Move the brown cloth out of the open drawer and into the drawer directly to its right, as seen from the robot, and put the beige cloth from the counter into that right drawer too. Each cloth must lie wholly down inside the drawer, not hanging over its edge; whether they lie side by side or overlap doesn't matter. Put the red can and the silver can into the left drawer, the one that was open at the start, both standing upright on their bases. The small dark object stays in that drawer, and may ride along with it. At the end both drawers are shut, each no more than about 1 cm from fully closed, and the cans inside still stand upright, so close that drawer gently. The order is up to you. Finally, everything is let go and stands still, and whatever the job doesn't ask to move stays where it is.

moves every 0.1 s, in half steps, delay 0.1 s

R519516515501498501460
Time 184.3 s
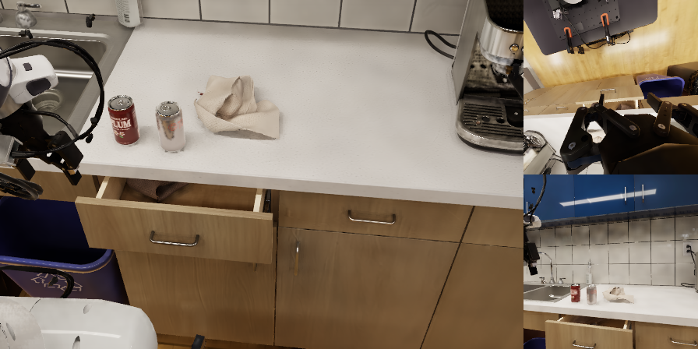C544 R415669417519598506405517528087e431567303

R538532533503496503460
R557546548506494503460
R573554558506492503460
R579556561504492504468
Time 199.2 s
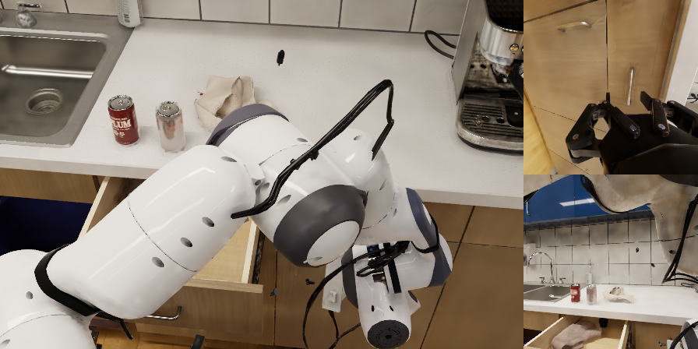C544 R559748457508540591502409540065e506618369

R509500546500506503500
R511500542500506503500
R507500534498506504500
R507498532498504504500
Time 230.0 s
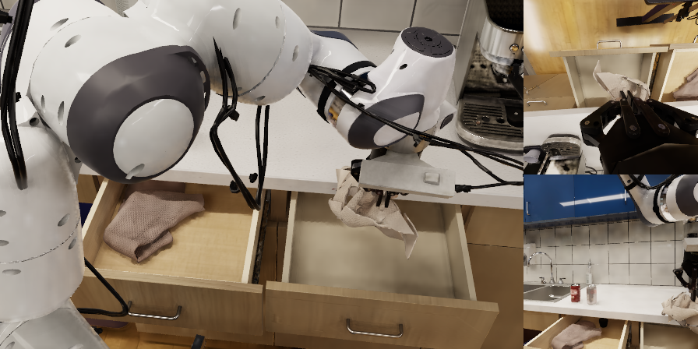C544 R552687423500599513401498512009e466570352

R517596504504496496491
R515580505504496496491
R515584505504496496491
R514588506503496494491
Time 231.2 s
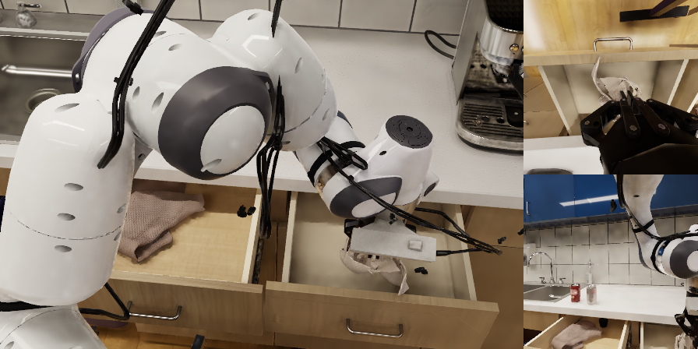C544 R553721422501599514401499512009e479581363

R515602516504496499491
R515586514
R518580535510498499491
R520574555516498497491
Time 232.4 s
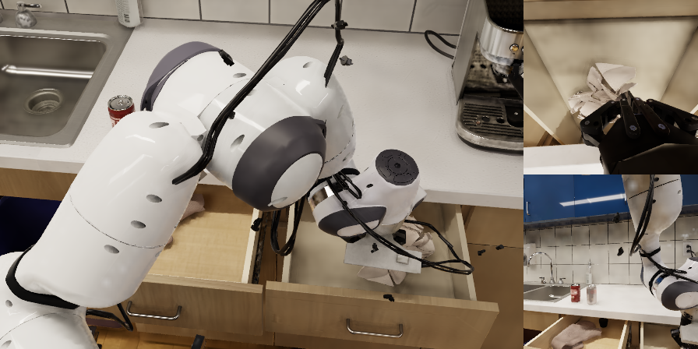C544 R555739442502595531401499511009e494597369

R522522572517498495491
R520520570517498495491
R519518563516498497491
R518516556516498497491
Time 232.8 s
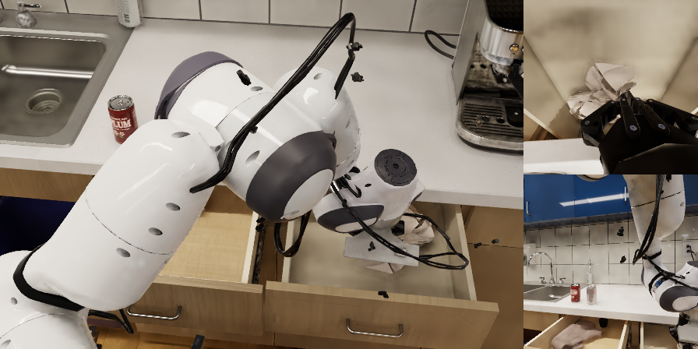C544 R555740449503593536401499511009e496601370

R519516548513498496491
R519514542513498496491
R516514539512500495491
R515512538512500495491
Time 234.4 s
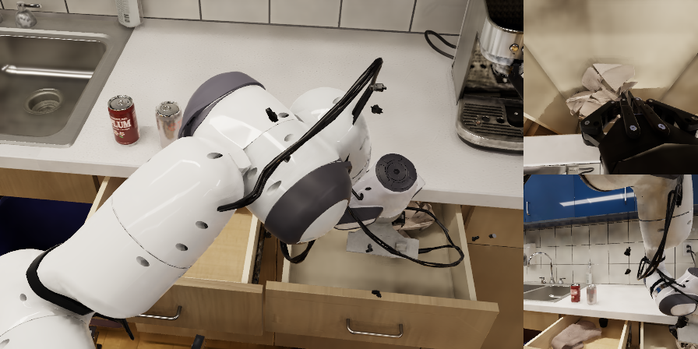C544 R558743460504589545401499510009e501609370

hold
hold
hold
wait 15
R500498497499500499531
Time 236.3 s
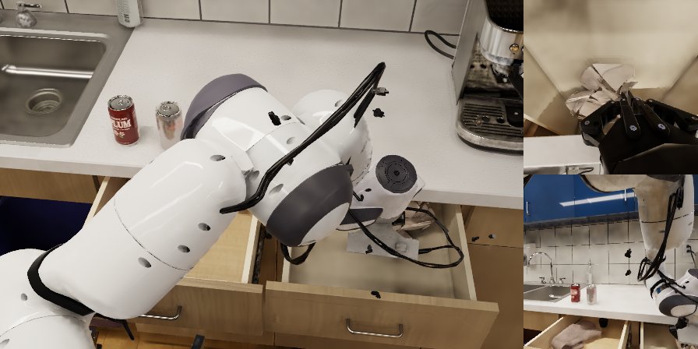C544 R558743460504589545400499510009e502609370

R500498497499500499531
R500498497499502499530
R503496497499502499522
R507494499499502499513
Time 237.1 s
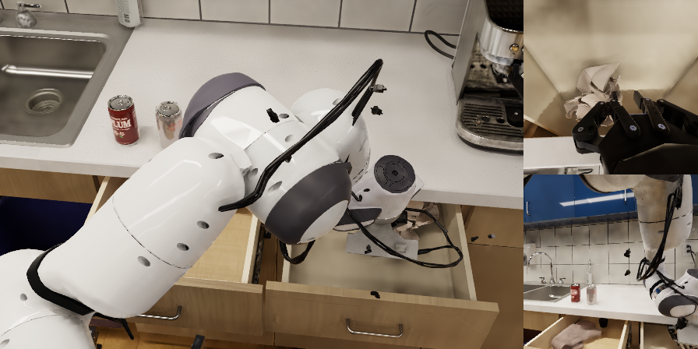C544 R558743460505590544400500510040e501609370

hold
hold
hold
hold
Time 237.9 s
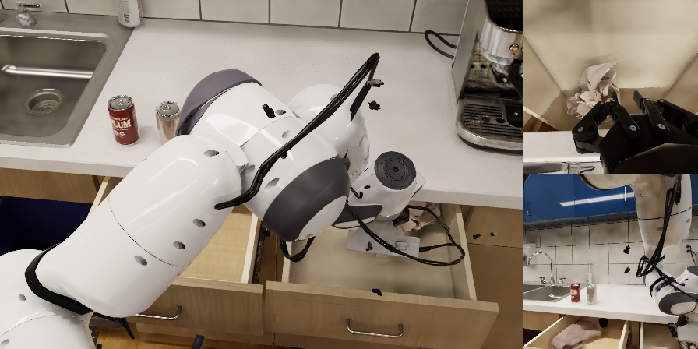C544 R559740459506589544401501511040e500606369

R445384421500496503500
R412382418498494504500
R384410437497488506500
R375440457494484503500
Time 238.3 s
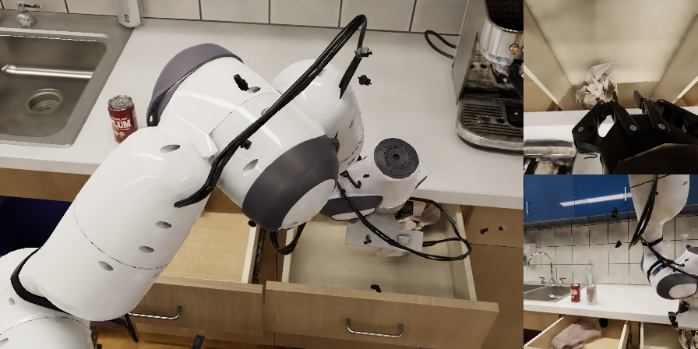C544 R553723449506590544401501512040e493592361

R374464474494484503500
R402480484496486501500
R408486491497488500500
R412486495496488498500
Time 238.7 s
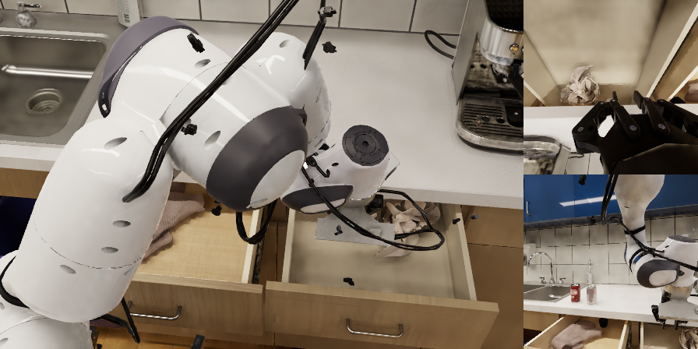C544 R537719447502591541400500506040e485583358

R404486501496488498500
R419484503497490497500
R418482504497492497500
R413482503497492497500
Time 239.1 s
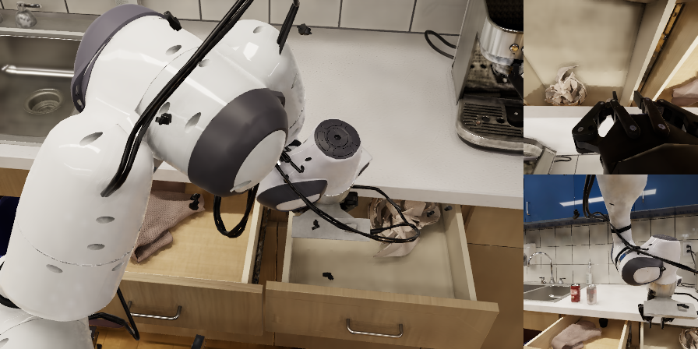C544 R526719447500592539400500501040e481580358

R406482504497490497500
R420484504497492497500
R419484506497492497500
R416484506497492497500
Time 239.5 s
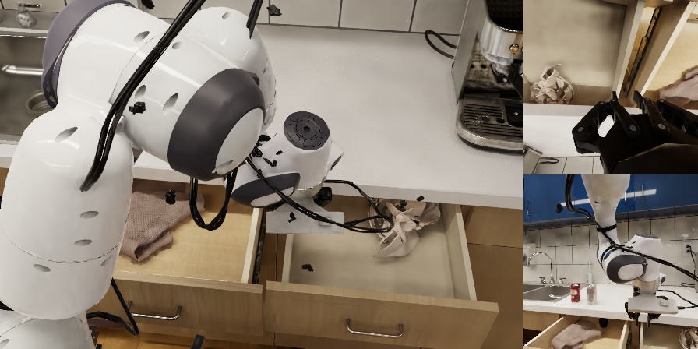C544 R514718447499593537400500497040e475577359

R408486508497490497500
R423486507500492497500
R420488507500492497500
R416490508497492497500
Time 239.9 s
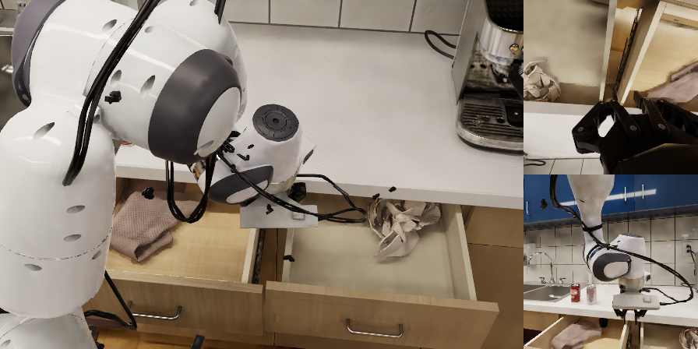C544 R500717448497594535400500492040e468574360

R407492511497490497500
R423490513497490497500
R424492512497490497500
R426494510496490496500
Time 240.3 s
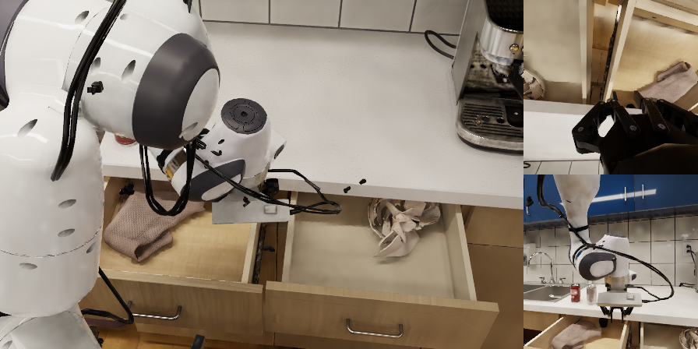C544 R488717449496594533401499489040e464573361

R419498511496488496500
R430498509496490496500
R427498512497490497500
R424498512497488497500
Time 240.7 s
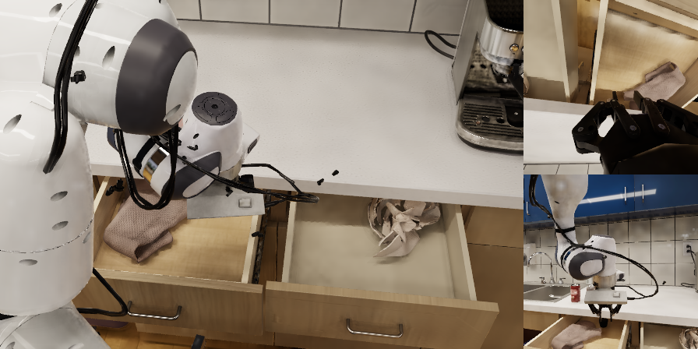C544 R476717451495595531401499485040e458572362

R416498514497488497500
R430498512499490496500
R429500513499488496500
R426502513496488496500
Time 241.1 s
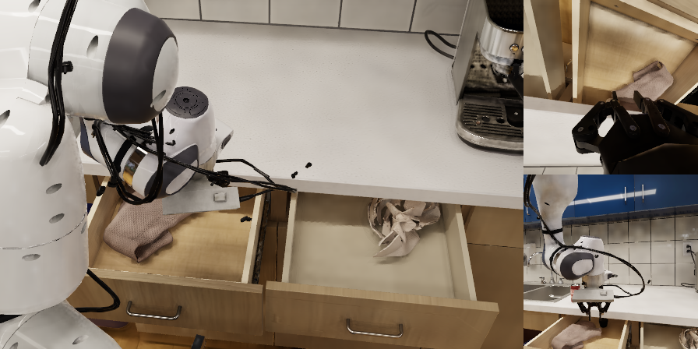C544 R464718452494596529402499481040e454571364

R417504516496488496500
R430504515497490497500
R427510517496488498500
R432516521496488498500
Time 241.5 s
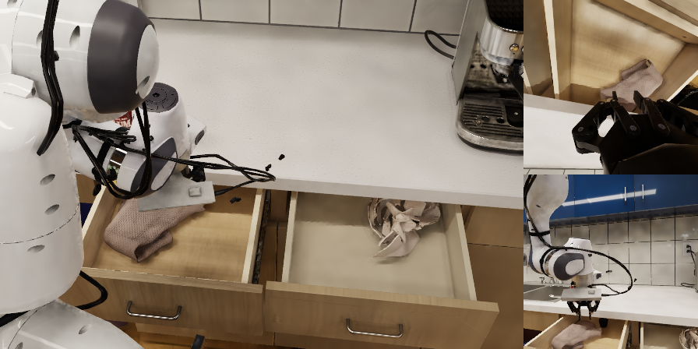C544 R452718454494596527403500477040e449571366

R437520522496488498500
R439522525496490498500
R451524526496492501500
R462526526496492501500
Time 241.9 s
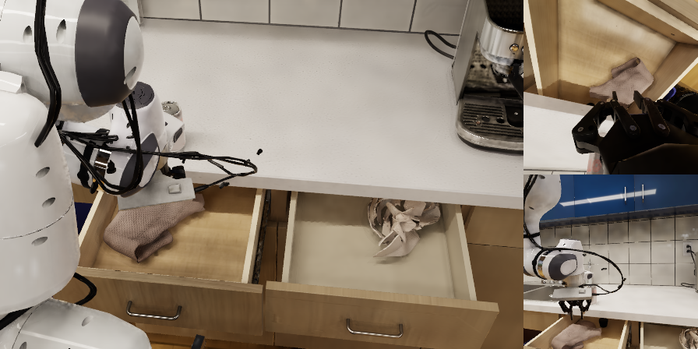C544 R443719455494597525403501474040e445572367

R470526527497492500500
R476526524496492498500
R478524523497492500500
R478522523497494500500
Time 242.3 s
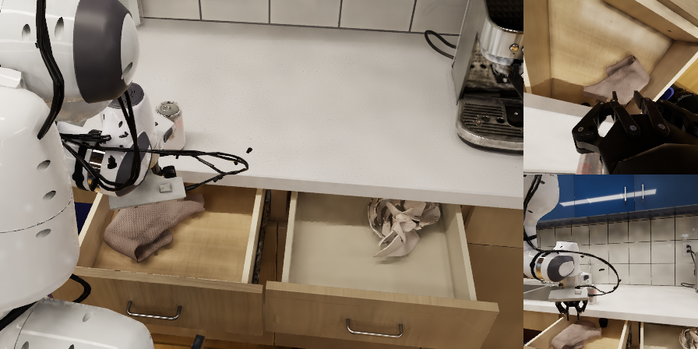C544 R438721456494597524404501472040e443573370

R478522523497494500500
R479522524497494500500
R480520523497494500500
R486518521497494500500
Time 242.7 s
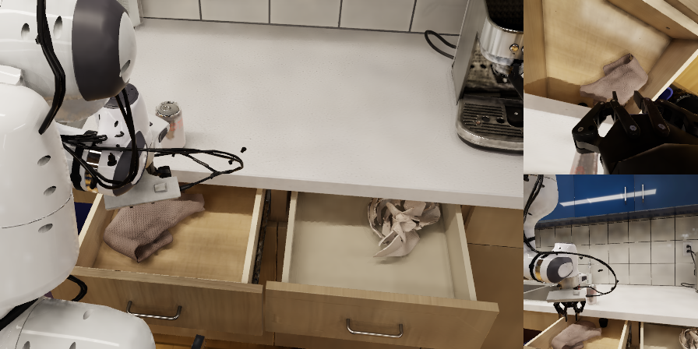C544 R435722457493597524404500472040e442574371

R492516518497494500500
R495514515497494500500
R496514514
R496512514
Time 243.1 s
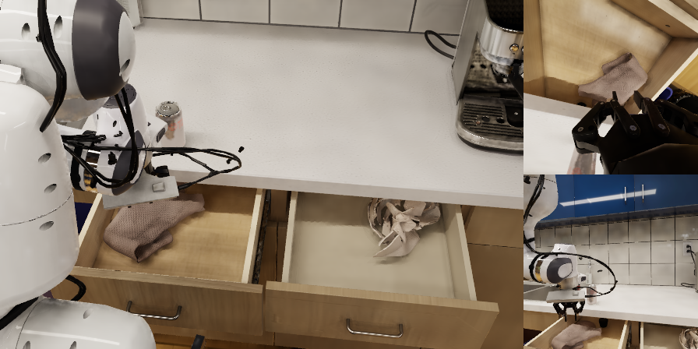C544 R435723458493597524404500471040e442575372

R495512512
R498510510
R500506506
hold
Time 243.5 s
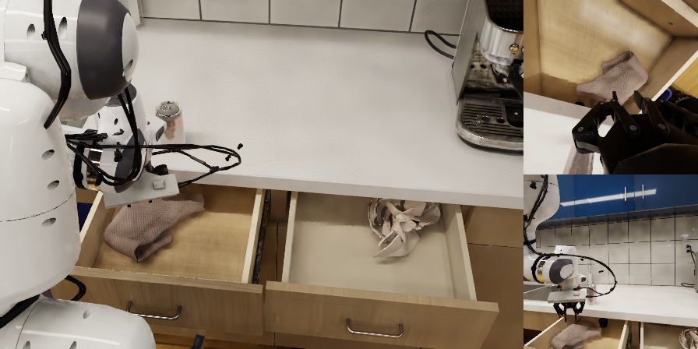C544 R434724459493597522405500469040e442576374

hold
R503496497
R500496497
R497496497
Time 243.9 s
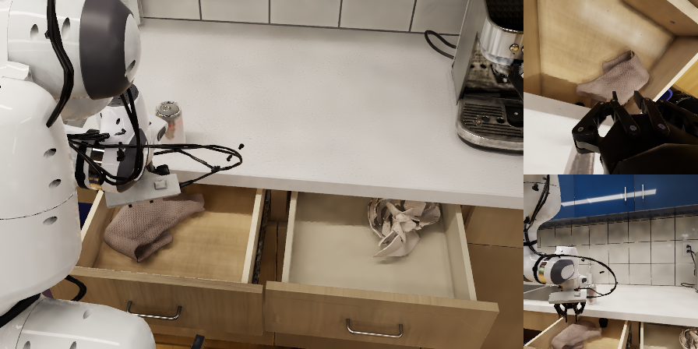C544 R435725460493597522405500469040e442576375

R497496497
R497496497
R497496497
R497496497
R497496497
R499496496
R500496497
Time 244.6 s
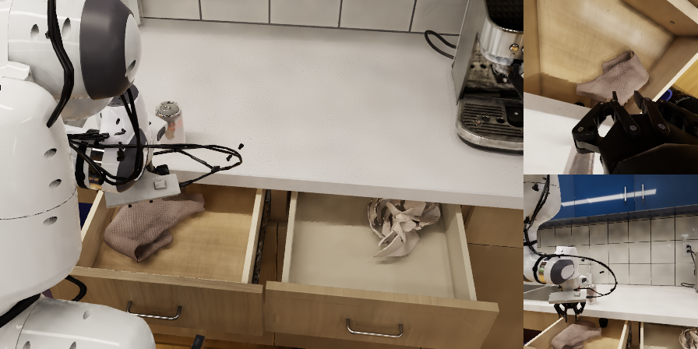C544 R434725460493597522405500469040e442576375

R500496497
R502498496
R500498494
R500500494
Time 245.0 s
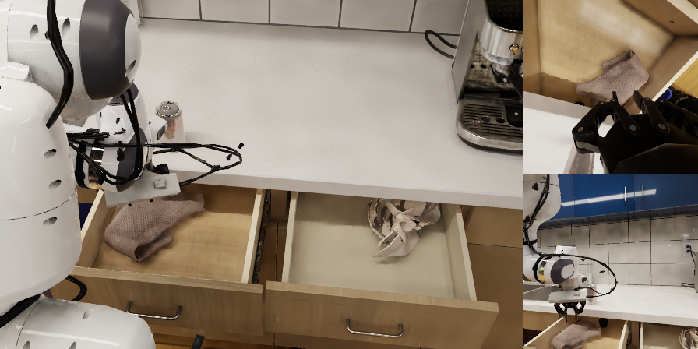C544 R434724460493597522405500469040e442576374

R499500496
hold
hold
hold
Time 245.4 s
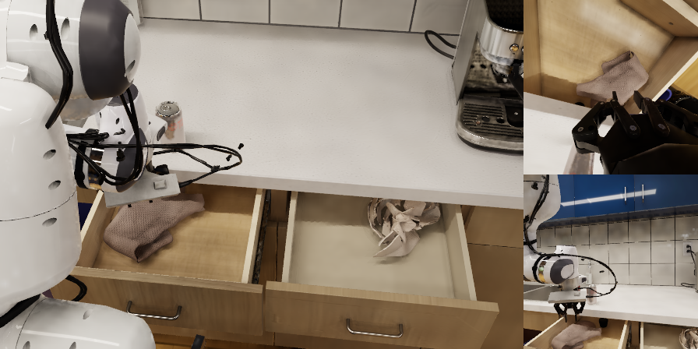C544 R434724459493597522405500469040e442576375

hold
R501526507
R501550516
R502580523501498501500
R501602534
R501588537
R499588541
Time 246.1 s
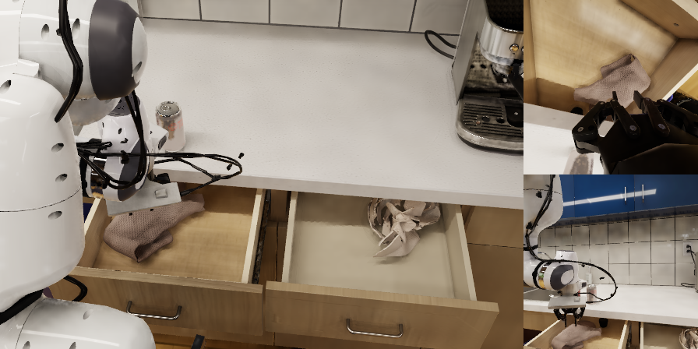C544 R434731459492597521405499469040e443579379

R499582544
R501566540
R501564534
R503560527
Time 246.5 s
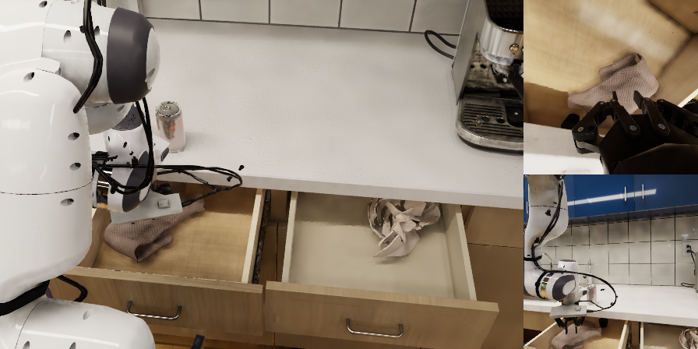C544 R433741461491597521405498469040e444587387

R503558524503496497500
R503552521503496497500
R505548520504496496500
R506544516504496496500
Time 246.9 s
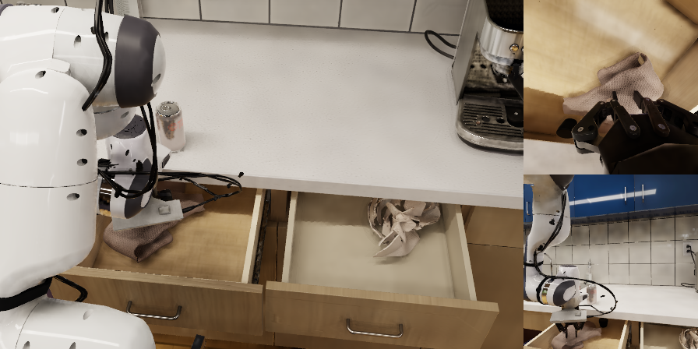C544 R433745462491597521405498469040e445590391

R507548510503496497500
R507552507
R507556505
R507556505
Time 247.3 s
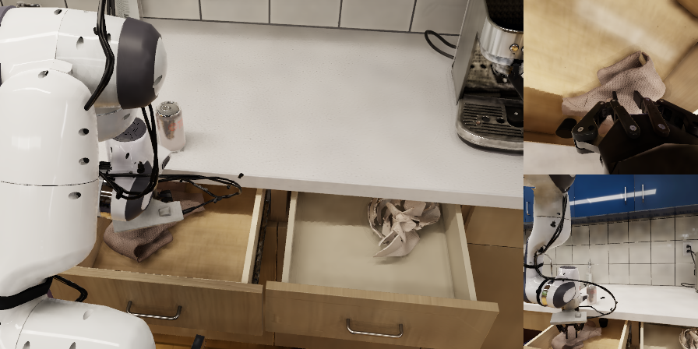C544 R433746462491597522405498469040e445591391

R507552505
R507548505
R507546505
R507544505
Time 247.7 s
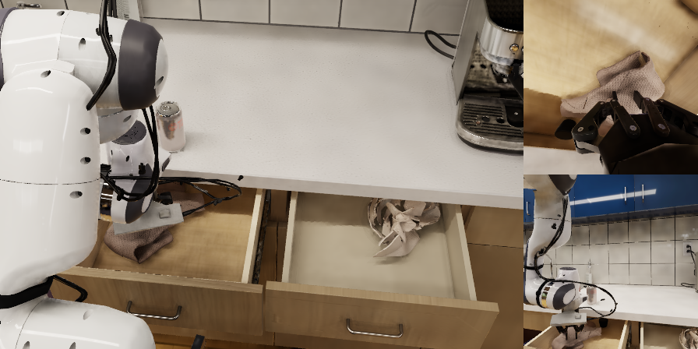C544 R433747462491597522405498469040e445592392

R507544505
R507544505
R507542505
R507542505
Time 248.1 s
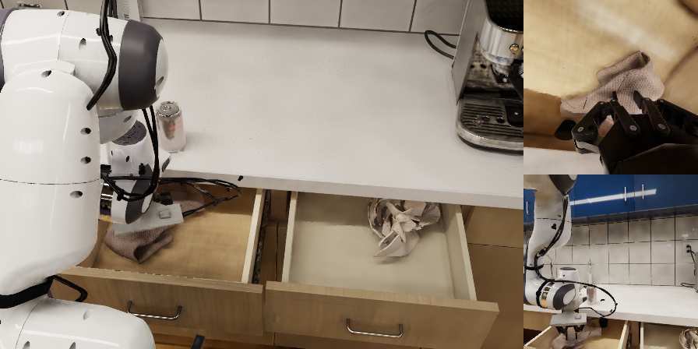C544 R433747462491597522405498469040e445592392

R507542505
R507542505
R507542505
R507542505
R507542505
R507542505
R507542505
R507542505
R507542505
R507542505
R507542505
R507542505
R507542505
R507542505
R507542505500498497460
R507542505500498497460
R508542503500498497462
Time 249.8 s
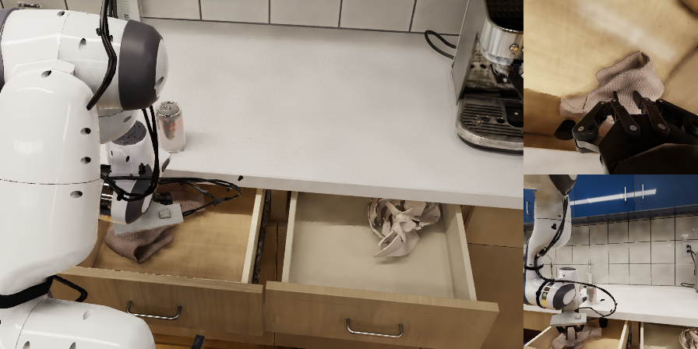C544 R433747463491597522405498469033e445592392

R507544502500498497472
R506542503500498497481
R506542503500498497489
R506540503500496497489
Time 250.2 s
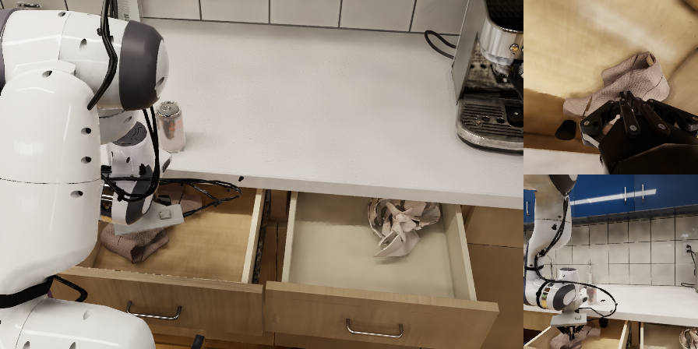C544 R433748463491597522405499469011e445593393

R506540503500496497489
R506540503
R506540503
R506540503
R506540503
R506540503
R506540503
R506540503
R506540503
R505510493
R504478483
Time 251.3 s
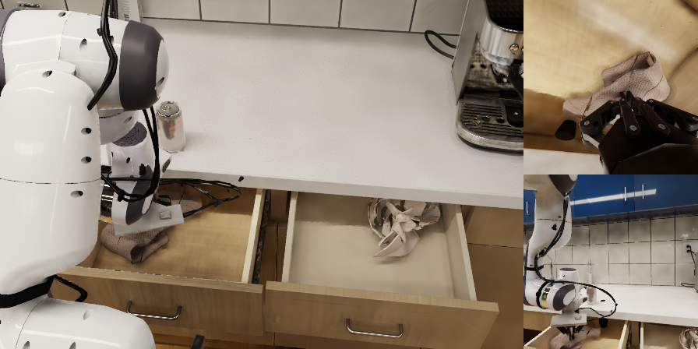C544 R433748463491597522405499469010e445592392

R506452465500506497490
R511428447500514497490
R518424433499530499490
R521430425499542499490
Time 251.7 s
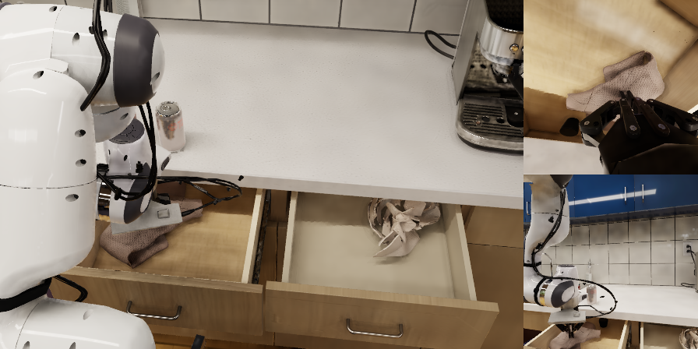C544 R434743459492597523404499472010e444588388

R525432423497548497490
R526432428499552496490
R527422438500554497490
R524412446499554499490
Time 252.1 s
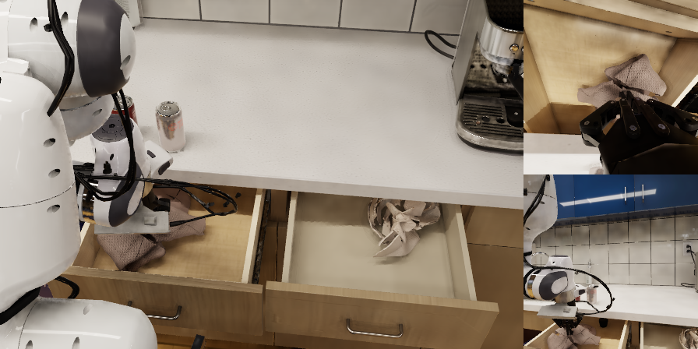C544 R437733450498597523400500495010e438579378

R524402452500554500490
R521394457500554503490
R520390460500556503490e526440361
R522386461498558504490e617446355
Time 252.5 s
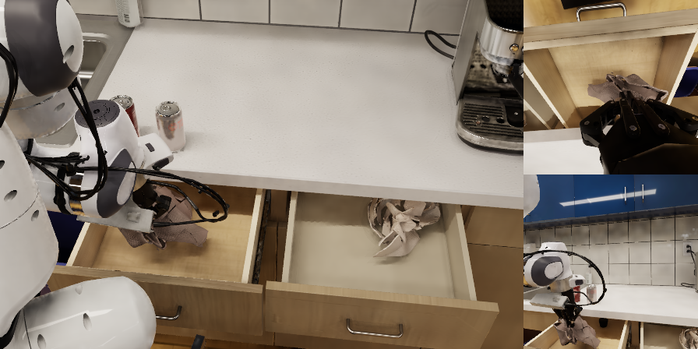C544 R441721444506597522402501520010e432571364

R529382460498564504490e681458348
R539374460498570504490e714474337
R549366459500576506490e721488330
R559358463501578504490e710504327
